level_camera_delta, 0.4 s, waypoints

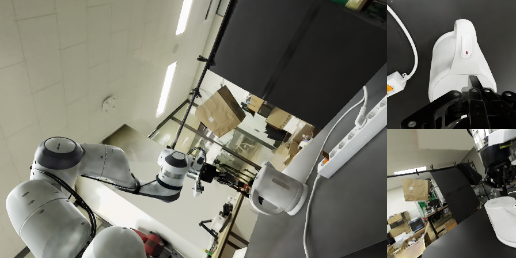R 186 111 973, 20 98 4, -7 -2 100, 0. Camera 337, 28 -17 94, 52 85 0

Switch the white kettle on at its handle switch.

R497492493497504499501
